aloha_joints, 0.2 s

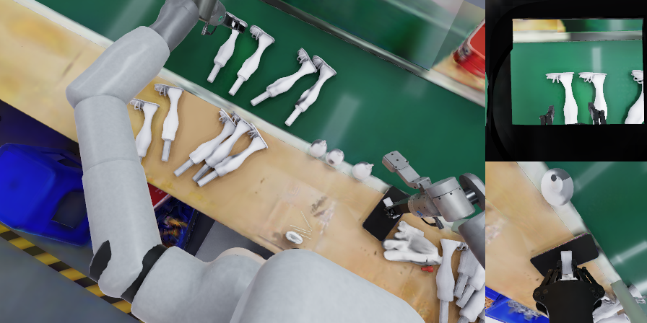R joints 70 50 -98 -97 61 68 12, 371 -222 51, 0 0 -100, 83 -56 0, 19. L joints -73 48 85 -50 -96 50 10, 605 437 114, 44 3 -90, 7 -100 0, 72. Camera 117 114 962, 18 10 -98, 49 -87 0
[-1.267, 0.835, 1.492, -0.874, -1.679, 0.868, 0.172, 0.99, 1.217, 0.872, -1.718, -1.685, 1.061, 1.189, 0.203, 0.27]

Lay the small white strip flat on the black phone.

[-1.267, 0.835, 1.492, -0.874, -1.679, 0.868, 0.172, 1.00, 1.205, 0.866, -1.709, -1.639, 1.109, 1.183, 0.166, 0.18]
